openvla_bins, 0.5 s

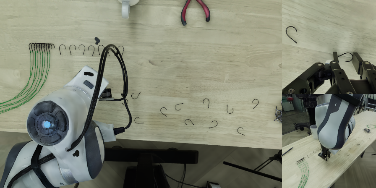R -142 -6 749, 2 -15 99, -99 13 4, 32. Camera 751, -2 15 -99

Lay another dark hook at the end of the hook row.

129 130 126 126 128 128 0
